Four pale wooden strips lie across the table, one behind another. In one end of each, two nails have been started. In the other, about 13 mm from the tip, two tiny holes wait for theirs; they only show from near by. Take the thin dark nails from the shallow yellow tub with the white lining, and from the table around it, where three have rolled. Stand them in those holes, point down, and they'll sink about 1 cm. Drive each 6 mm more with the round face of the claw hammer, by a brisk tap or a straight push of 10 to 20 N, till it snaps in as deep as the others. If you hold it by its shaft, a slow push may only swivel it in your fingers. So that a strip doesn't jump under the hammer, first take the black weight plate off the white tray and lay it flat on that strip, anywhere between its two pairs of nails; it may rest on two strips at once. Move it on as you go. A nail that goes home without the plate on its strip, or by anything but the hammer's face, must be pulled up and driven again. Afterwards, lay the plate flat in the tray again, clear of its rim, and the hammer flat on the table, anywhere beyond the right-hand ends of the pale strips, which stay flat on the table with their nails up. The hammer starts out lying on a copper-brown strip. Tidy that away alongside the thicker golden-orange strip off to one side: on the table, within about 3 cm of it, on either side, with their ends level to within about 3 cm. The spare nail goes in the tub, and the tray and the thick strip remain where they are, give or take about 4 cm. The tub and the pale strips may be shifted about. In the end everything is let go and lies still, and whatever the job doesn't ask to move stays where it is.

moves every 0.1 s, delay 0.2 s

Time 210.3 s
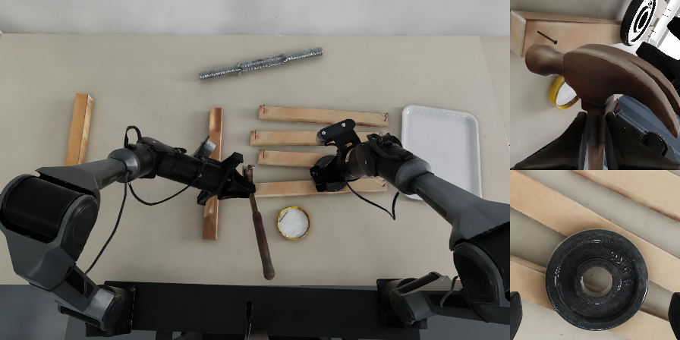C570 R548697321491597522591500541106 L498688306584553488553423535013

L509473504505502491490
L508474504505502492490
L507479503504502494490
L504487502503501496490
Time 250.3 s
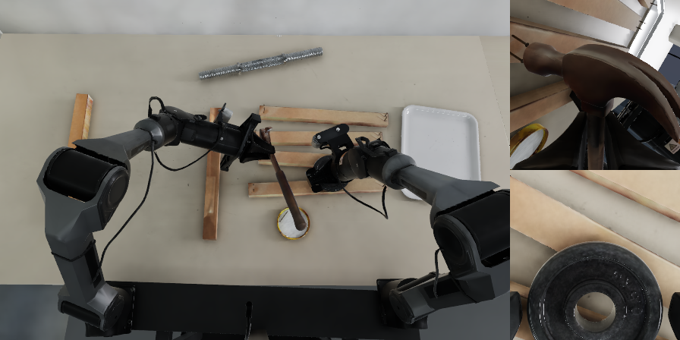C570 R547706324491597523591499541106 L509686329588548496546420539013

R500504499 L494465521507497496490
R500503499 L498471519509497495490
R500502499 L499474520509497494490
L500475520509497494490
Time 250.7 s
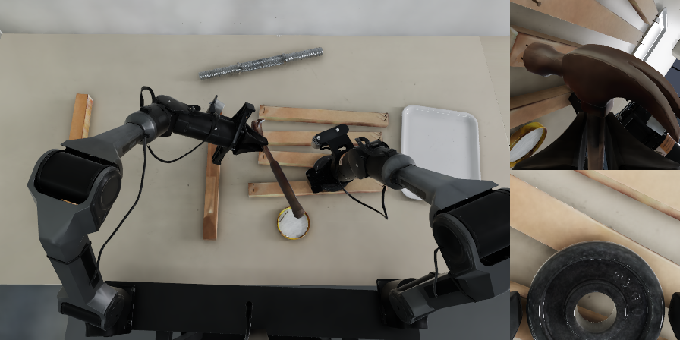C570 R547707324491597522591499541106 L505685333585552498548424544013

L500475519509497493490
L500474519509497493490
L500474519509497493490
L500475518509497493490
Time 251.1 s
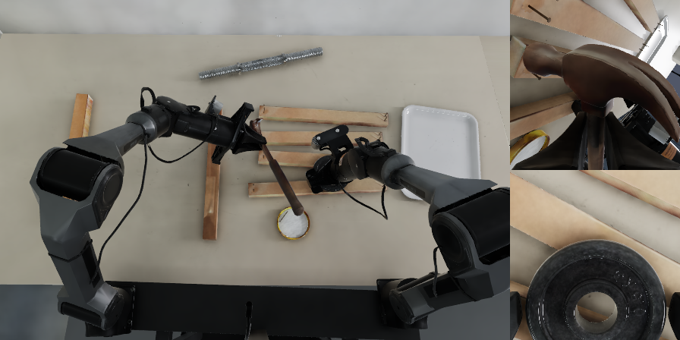C570 R547707324491597522591499541106 L504687335585553501547424544013

L501474516508498494490
L502471514508499494490
L502469513508499493490
L503468513508500493490
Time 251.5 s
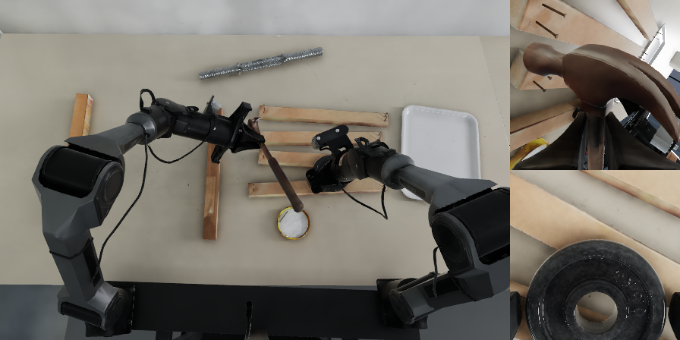C570 R547707324491597522591499541106 L503689336585553502546424545013

L503468513508500493490
L503468512508500493490
L503470511508500494490
L503475507506500495490
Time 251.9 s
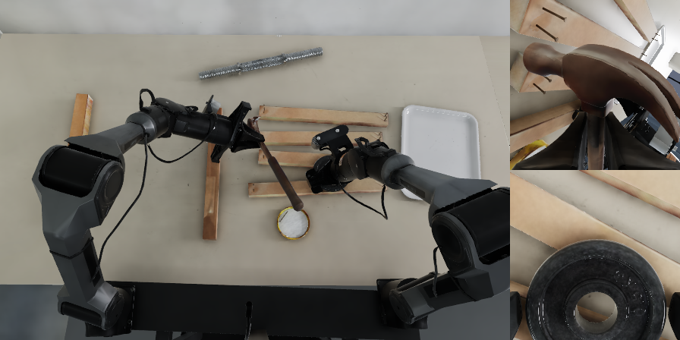C570 R547707324491597522591499541106 L503688337586552504545422544013

L502484503504501497490
L501494501
hold
hold
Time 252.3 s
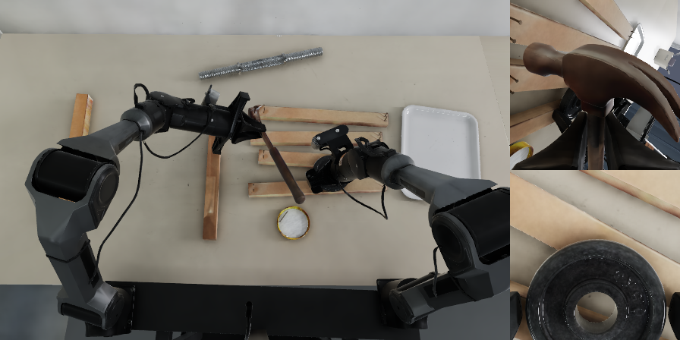C570 R547707324491597522591499541106 L504681339588547506541418539013

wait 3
L499501502
L498500504
L498500503
L498501501
L499503499
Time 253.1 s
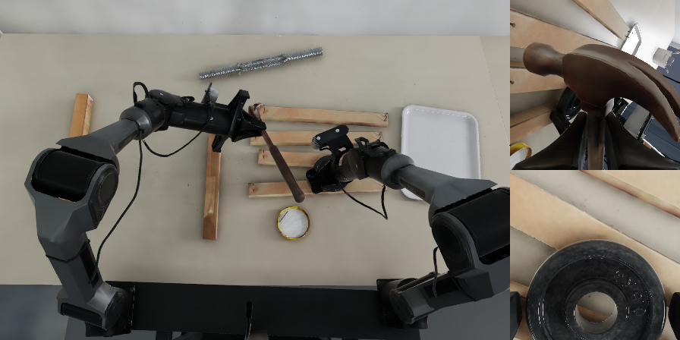C570 R547707324491597522591499541106 L504680341588547507541417538013

L500503499
L500503499
L500503499
L500503499
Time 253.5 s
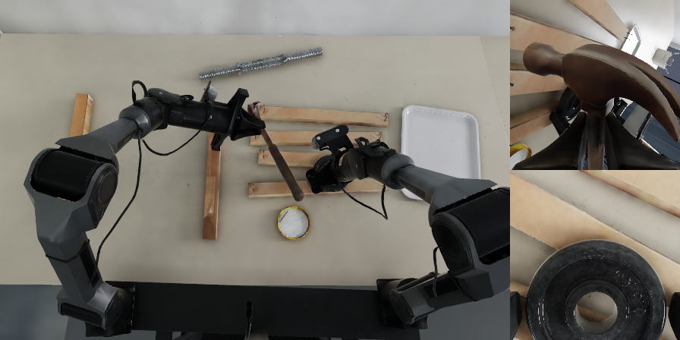C570 R547707324491597522591499541106 L503680341588547507541417538013

L500502499
hold
hold
hold
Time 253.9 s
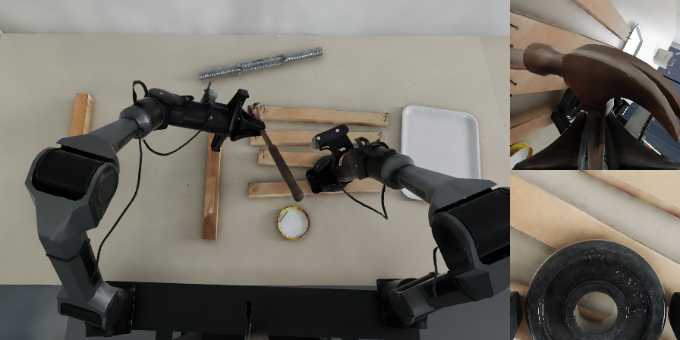C570 R547707324491597522591499541106 L503681341588547506542418539013

R500500500500500500469
R500500500500500500469
R500500500500500500482
R500500500500500500481
R500500500500500500481
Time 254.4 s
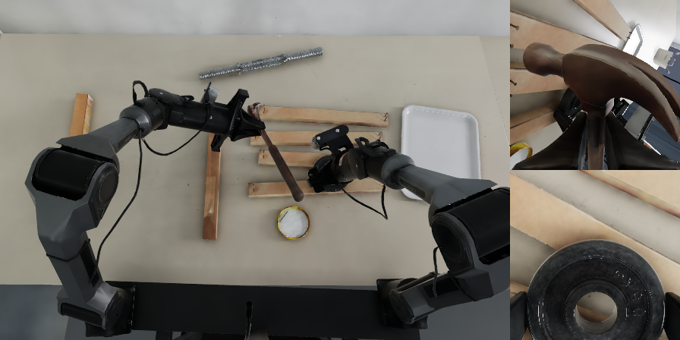C570 R547707323491597522591499541095 L503681341588547506541418539013

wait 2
R500494500
R500488500
R500477500
R500466501
R499465520503502502490
R498468541506504502490
R498475543507505502490
R500480546506505502490
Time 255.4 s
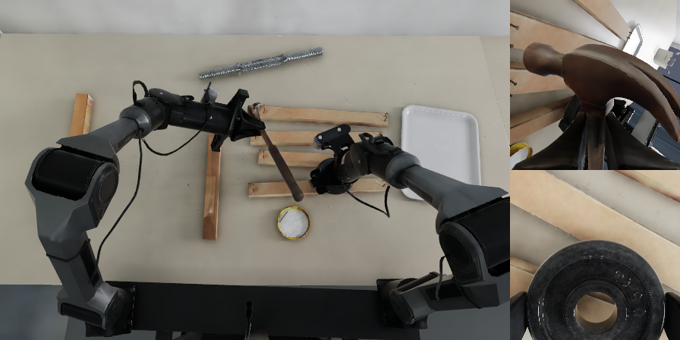C570 R548702324492598518592500540095 L503681341588547506542418539013

R502484546504505501490
R503486540503505501490
R502486544504505501490
R502487547504505501490
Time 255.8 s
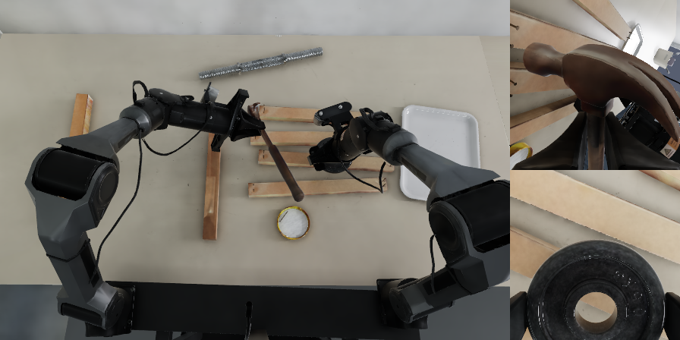C570 R548700336492598519594500535095 L503681341588547506542418539013

R502487542504504501490
R503488544505504501490
R503488543505504501490
R503489542504503500490
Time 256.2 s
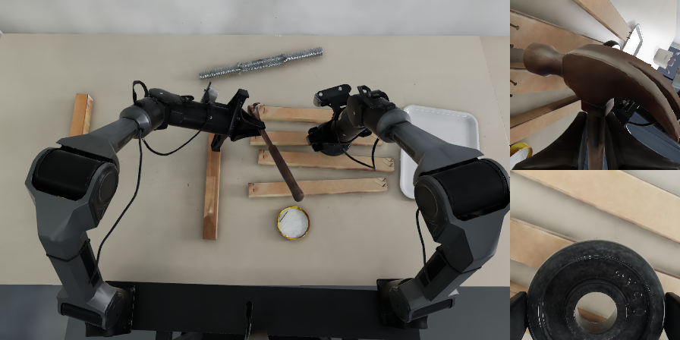C570 R548701346493598518595501532095 L503681341588547506542418539013

R503494531505502500490
R502497520505502500490
R502499513505501501490
R501495513506501501490
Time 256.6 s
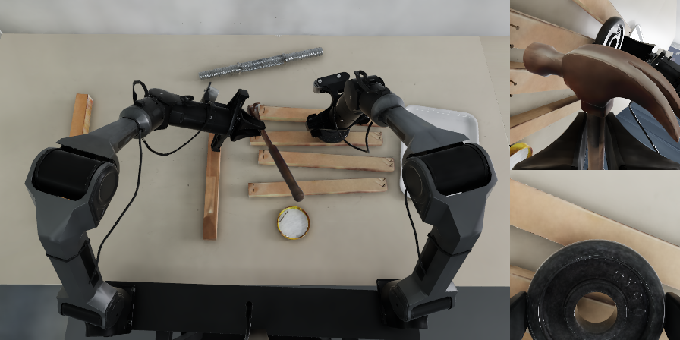C570 R548705354494598517595501530095 L503681341588547506542418539013

R501494513506501501490
R501494512506501501490
R501496511505501501490
R501496510504501501490
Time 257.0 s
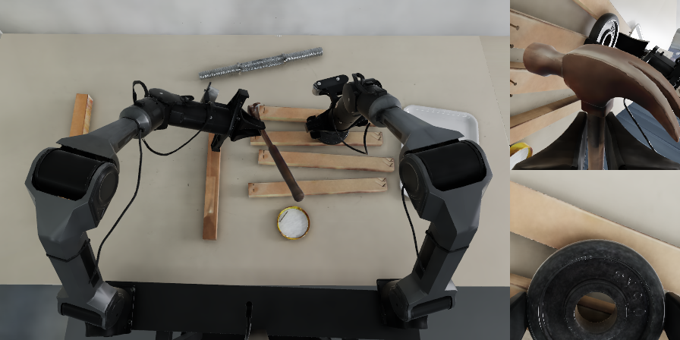C570 R548707354494598519596500529095 L503681341588547506542418539013

R502499509504501501490
R502501508504501501490
R502502508504501500490
R502501507503501500490
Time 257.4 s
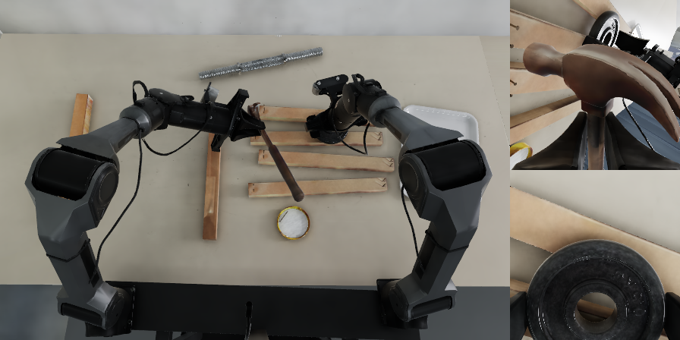C570 R548707355494598520596500529095 L503681341588547506542418539013

R502501507503501500490
R502501507503500500490
R502501507503500500490
R502501507503501500490
R502501507503501501490
R502501507503501501490
R502501507503501500490
R502501507503501500514 L502503498
R502501507503501500513 L503506496
R502500507503500500510 L502509496
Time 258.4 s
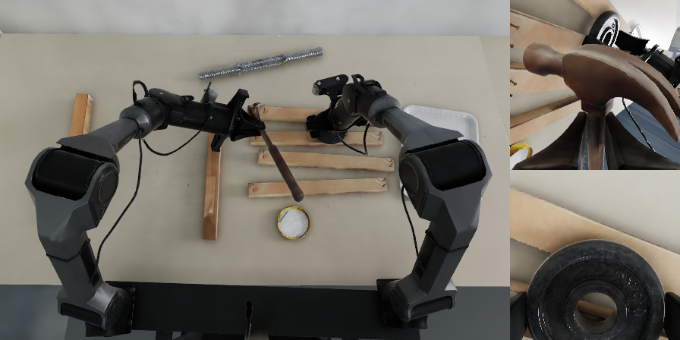C570 R548707355494598520596500529097 L503681341588547506542418539013

R502499503 L502511498
R502493500 L502512499
R502486499 L501513500
R502487499 L501510500
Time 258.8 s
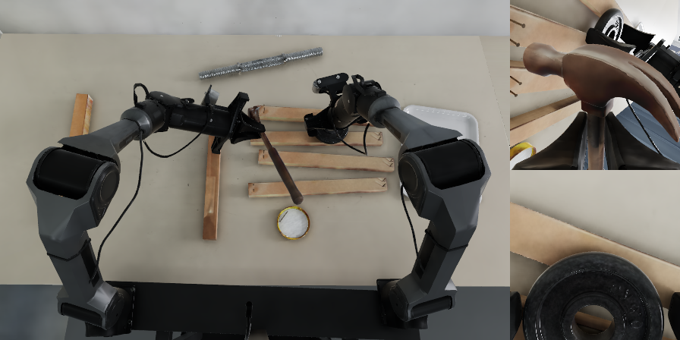C570 R548707357493597523596500529106 L503683340588547506542418539013

R502483499 L500510500499498501490
R501479501 L500510500499498502490
R500477502 L499510500499498502490
R500478502 L499510499
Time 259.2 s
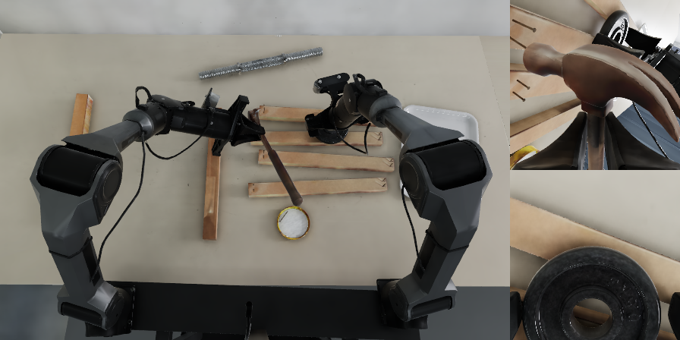C570 R549706356493597522596500529106 L503685340588548506542418539013

R500480501 L499510499499499502490
R500481500 L500510499
R500481501 L499511499498499502490
R500482501 L499511499498499502490
